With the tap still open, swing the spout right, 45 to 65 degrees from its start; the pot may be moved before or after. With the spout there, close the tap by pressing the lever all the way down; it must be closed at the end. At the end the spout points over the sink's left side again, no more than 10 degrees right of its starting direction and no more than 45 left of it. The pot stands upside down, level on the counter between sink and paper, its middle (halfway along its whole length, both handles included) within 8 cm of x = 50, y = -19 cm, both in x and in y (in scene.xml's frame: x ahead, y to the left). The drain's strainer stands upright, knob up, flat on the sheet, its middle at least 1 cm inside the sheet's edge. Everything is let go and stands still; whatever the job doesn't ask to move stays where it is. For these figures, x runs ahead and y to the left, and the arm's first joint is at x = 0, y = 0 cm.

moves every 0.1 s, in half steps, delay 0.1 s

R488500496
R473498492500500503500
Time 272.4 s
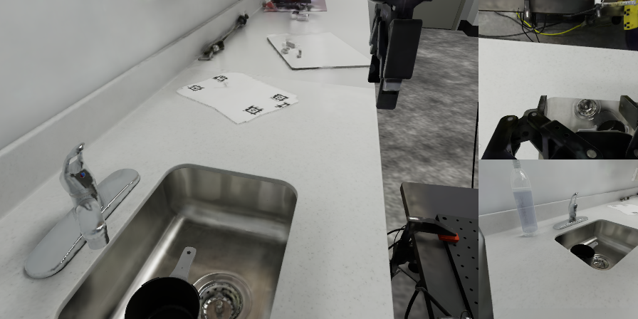C535 R547551355505600495479496402087e658461331

R433494482502500507500
R396490471504502511500
R358486459505504514500
R332486450505504514500
R319488447503504515500
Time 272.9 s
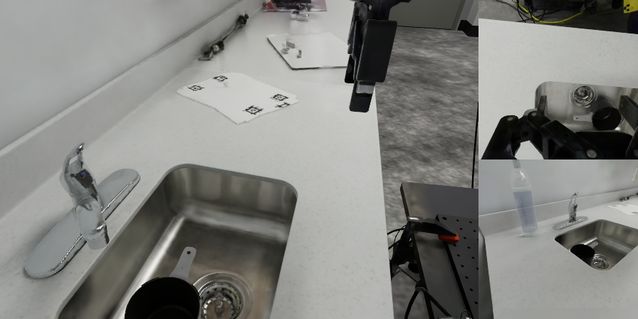C535 R535550351499600498480498402087e652459332

R312490447503504515500
R309490450503506515500
R310488453505506514500
R314488456505504514500
R318486459506504515500
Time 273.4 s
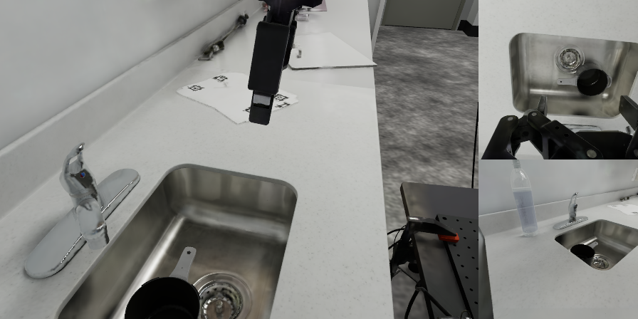C535 R505548341488599501479498402087e631458335

R340488466506504512500
R358490472506504512500
R392490480504504508500
R419490488504504505500
R446490494504504505500
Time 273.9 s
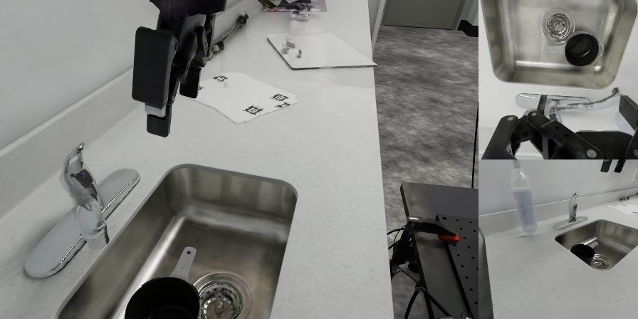C535 R482547335481598503479499402087e613461337

R466490499
R479492501
R484492501
R486492502
R487494500
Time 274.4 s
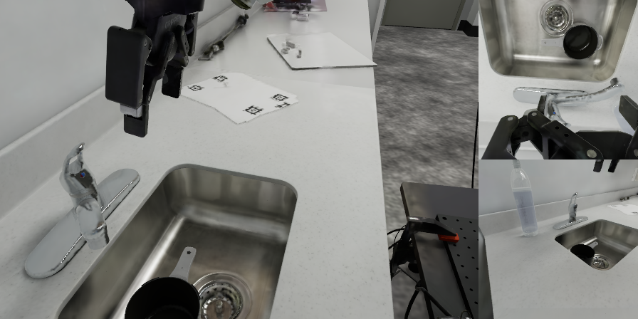C535 R477546334480598504478500402087e609462337

R492498501
R494500501
hold
hold
hold
